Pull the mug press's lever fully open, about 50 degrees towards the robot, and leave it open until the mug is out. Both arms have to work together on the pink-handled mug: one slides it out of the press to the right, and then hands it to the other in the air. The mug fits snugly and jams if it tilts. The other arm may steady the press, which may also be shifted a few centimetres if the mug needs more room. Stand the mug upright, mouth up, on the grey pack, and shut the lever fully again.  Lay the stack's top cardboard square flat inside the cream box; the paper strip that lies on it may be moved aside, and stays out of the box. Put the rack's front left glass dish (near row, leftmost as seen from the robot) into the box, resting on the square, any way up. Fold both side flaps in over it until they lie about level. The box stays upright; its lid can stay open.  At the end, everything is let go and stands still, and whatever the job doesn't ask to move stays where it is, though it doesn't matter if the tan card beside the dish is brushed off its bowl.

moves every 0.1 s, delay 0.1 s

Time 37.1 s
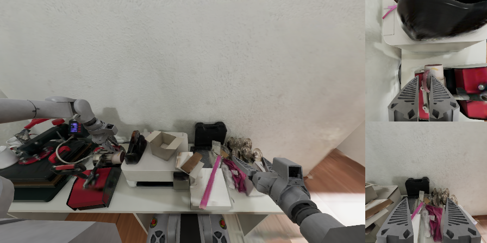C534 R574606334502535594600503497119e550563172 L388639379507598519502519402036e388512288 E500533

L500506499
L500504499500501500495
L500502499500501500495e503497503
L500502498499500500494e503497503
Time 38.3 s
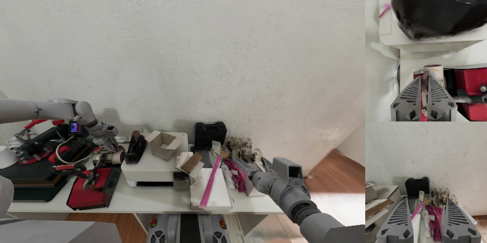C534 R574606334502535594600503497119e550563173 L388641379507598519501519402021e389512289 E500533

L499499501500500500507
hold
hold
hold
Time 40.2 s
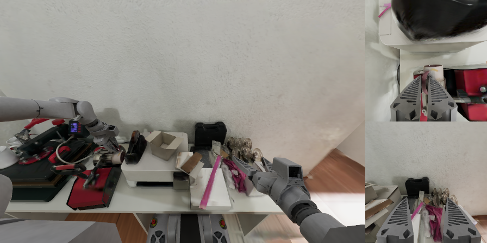C534 R574606334502535594600503497119e550563173 L389641379506598518501518402021e390511290 E500533

L502499502
L501499502
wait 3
L500500501
L502500502
L504500502
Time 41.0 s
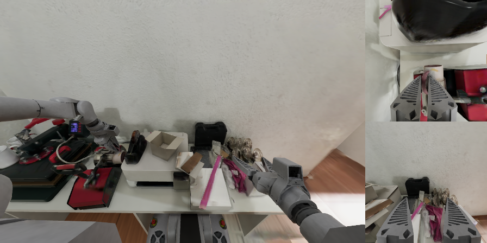C534 R574606334502535594600503497119e550563173 L390641379507598518501518402021e390511290 E500533

L505500501
L506501500
L504501500
Le503496503
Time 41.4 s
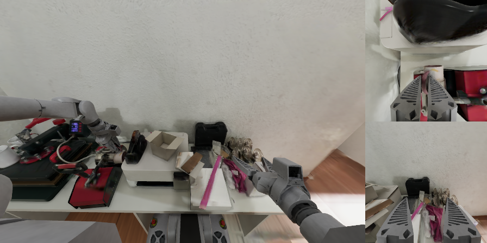C534 R574606334502535594600503497119e550563172 L391641380507598519501519402021e390511291 E500533

hold
hold
L499501498
L499501498
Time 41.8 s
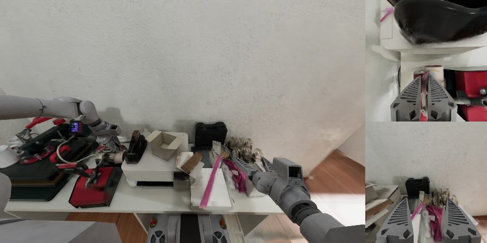C534 R574606334502535594600503497119e550563172 L392641380507598519501519402021e391510291 E500533

L499500498
L499500498
L499501499
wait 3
L500502500
L502502500
L504501500
L506501500
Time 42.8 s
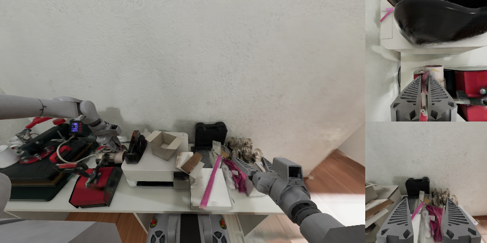C534 R574606334502535594600503497119e550563172 L392641380507598519501519402021e391510292 E500533

L507502500
L506502500
L506501500
L506501499e504495504
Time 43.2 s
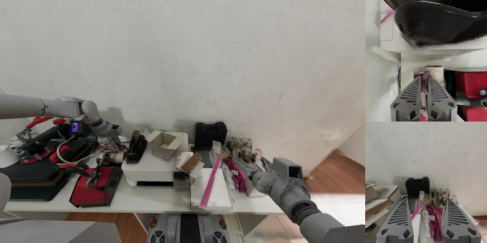C534 R574606334502535594600503497119e550563172 L393641380506598519501519402021e391509292 E500533

L506501499e504495504
L500500500 B500500500
L500500500
L495501498
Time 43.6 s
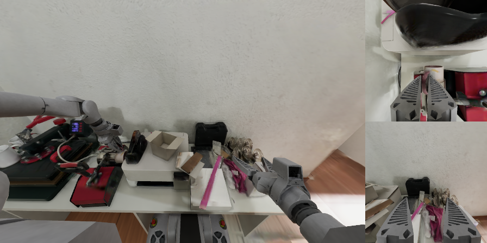C534 R574606334502535594600503497119e550563173 L394640381507598519501519402021e392508293 E500533

L495501499
L496501499
L497501499e497503497
L498501499e497503497
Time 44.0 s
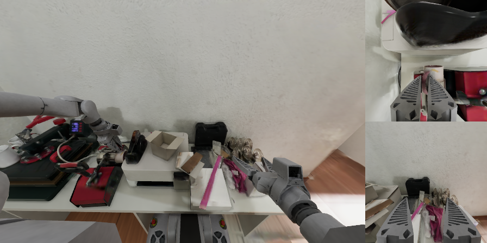C534 R574606334502535594600503497119e550563173 L393640381507598519500519402021e392509293 E500533

L497502498
L497501499
L498501499
L495501499
L493501499
L491501499
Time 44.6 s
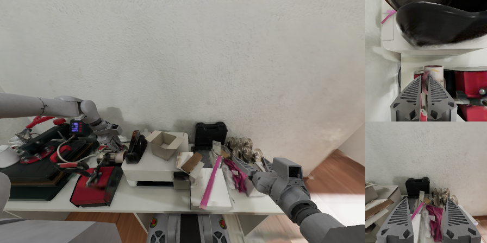C534 R575606334502535594600503497119e550563172 L392640381507598519501519402021e392509292 E500533

L491501498
L491501498
L492501497
L494501497
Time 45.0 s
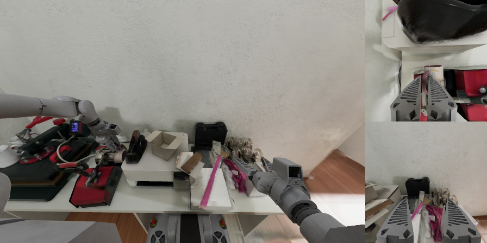C534 R574606334502535594600503497119e550563172 L390640381507598519501519402021e392509292 E500533

L493502497
L492502497
L493502497
L496502497e502496502
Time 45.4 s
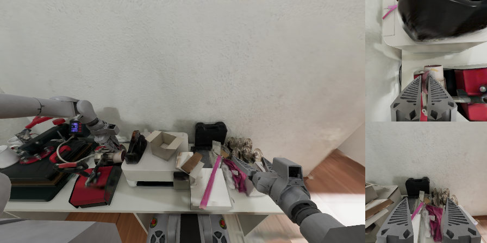C534 R574606334502535594600503497119e550563172 L389640381508598520501520402020e392509293 E500533

L497502497e503495502
L498501498
L498501497
L498502497
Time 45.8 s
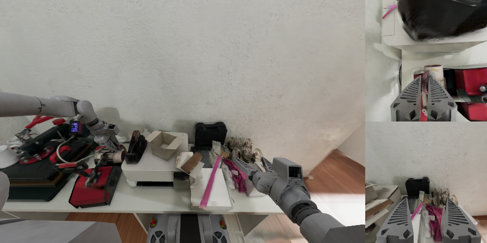C534 R574606334502535594600503497119e549563173 L389640381507598520501520402020e393509293 E500533

L498502497
L498502497
L498501497
L498501498
L498501498
L499501499
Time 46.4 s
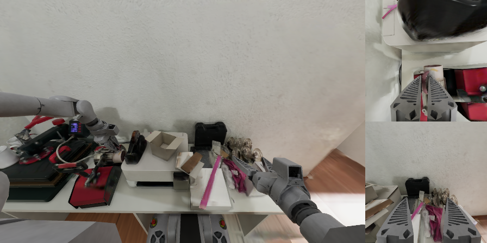C534 R574606334502535594600503497119e550563173 L389640381507598519501519402020e393509293 E500533

hold
L501501500
L502501500
L504501501
L505501501
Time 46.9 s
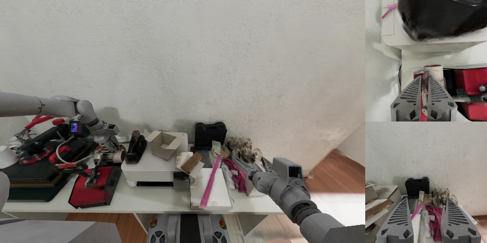C534 R574606334502535594600503497119e550563173 L389640381507598519501519402020e393509293 E500533

L505501501
L505501500
L504501500
L504501501
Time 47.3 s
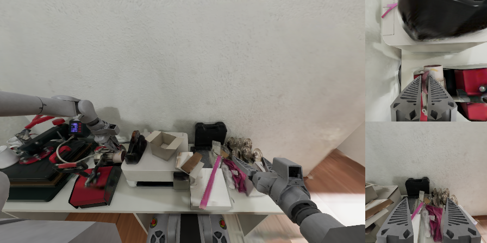C534 R574606334502535594600503497119e550563173 L389640381506598519501519402020e393508294 E500533

L504501501
L504501500
L504501500
L504500500
L504499500
L504498500
L504499500
L505499501
L505499501
L504499501
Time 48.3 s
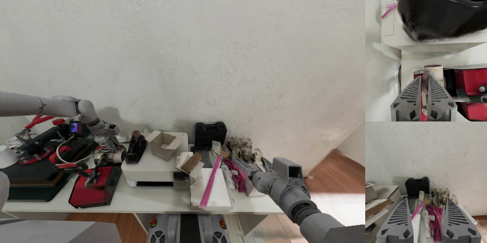C534 R574606334502535594600503497119e550563173 L389640381506598519501519402020e393508293 E500533

L504499501
L504499501
L504499501
L504499501
L504499501
L504499501
L504499501
L504498501
L505498502
L506499502
L506499502
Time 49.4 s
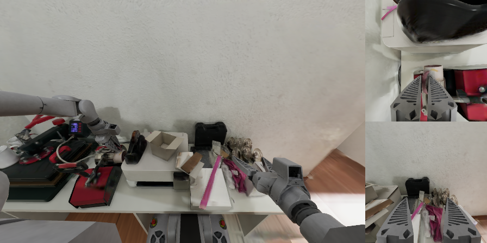C534 R574606334502535594600503497119e550563173 L391640381507598518501518402020e393508294 E500533

L506499503
L504499503
L502499503
L501499502
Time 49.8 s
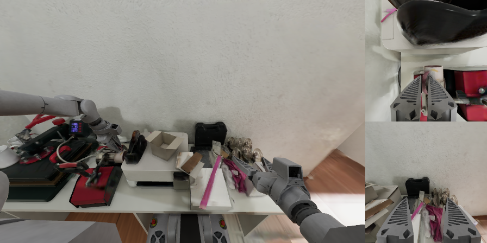C534 R574606334502535594600503497119e550563173 L392640381507598518501518402020e393508294 E500533

L500499502
L500499502
L499499502
L499499502
L499499502
L499499502
L500500502
L501500502
L501500502
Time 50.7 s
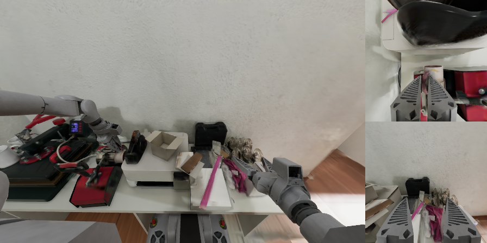C534 R574606334502535594600503497119e550563173 L392640381507598519501519402020e393508294 E500533

hold
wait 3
R485497503501495499490 L499500501
R470495506502489499490 L497500501
R465493507503487499495 L496500500
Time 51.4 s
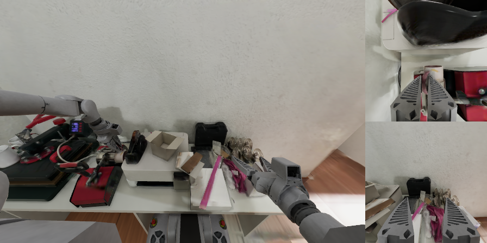C534 R569605335495535594600502504108e552564173 L392640381507598519501519402020e393508294 E500533

R467493507503488498490 L496500500
R465493508503487498490 L495500500
R465493508503487498495 L493500500
R465495507502488498490 L493501499
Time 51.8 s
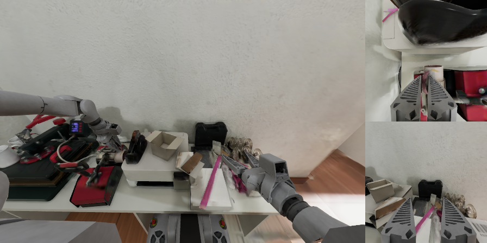C534 R557603337482531593598500519097e558567174 L392640381507598519501519402020e393508294 E500533

R464495507502487498490 L493501498
R463494506502487498494 L493501498
R464494506502488498490 L494501498
R463494506501487498489 L496501498
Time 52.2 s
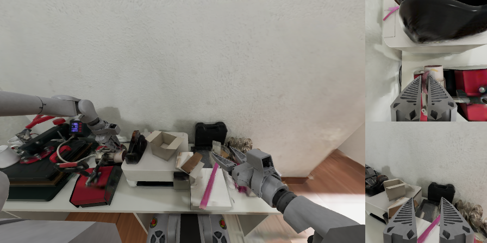C534 R542600340466530589593496537082e567575179 L390640381507598519501519402020e393508293 E500533

R463493506501487498494e525525524 L497501498
R463492506502487498489 L497501498500500501514
R461492505502487497489 L497501498500500501513
R461494504501487497494 L498501498500500501508e503496503
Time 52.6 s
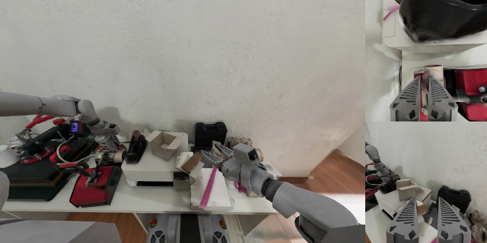C534 R527599342452530582585493553063e576584189 L390640381507598520501520402031e393508293 E500533

R462493504501487497490 L498501498e504495504
R462493503502487497490 L501497502
R462493503502488497494
R462495501501488496490 L500501498
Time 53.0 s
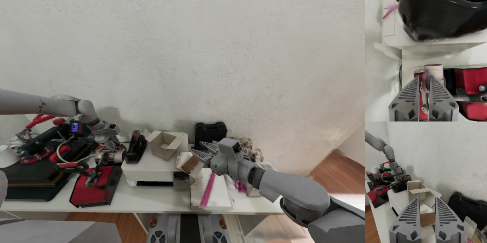C534 R512597343439531573574489566052e583593203 L389640381506598520501520402032e393507294 E500533

R462496501502488496490 L500502498
R462495501502488496494
R478497501501492497500
R478497501502493497490
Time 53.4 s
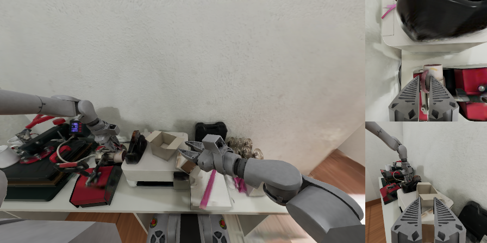C534 R499595343431533564563485576041e587599219 L389640381506598519501519402032e393507294 E500533

R469500498502490496490
R465499500503489495494
R480498502503494496500
R480499501503494496490
